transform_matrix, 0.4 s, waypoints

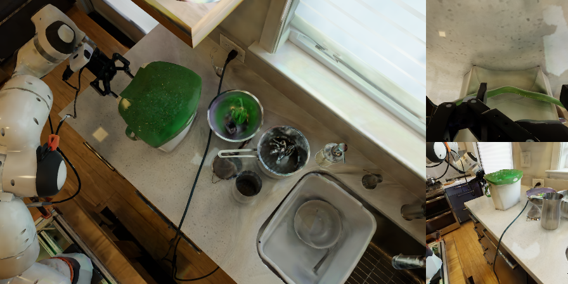R 572 302 99, 16 -64 -75, 97 23 1, 83. Camera 413 -283 1130, 22 21 -95, 70 -71 0
matrix: -0.164 0.974 0.156 0.572 0.735 0.226 -0.639 0.302 -0.658 0.010 -0.753 0.099; gripper: 0.083

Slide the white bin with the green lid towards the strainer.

done
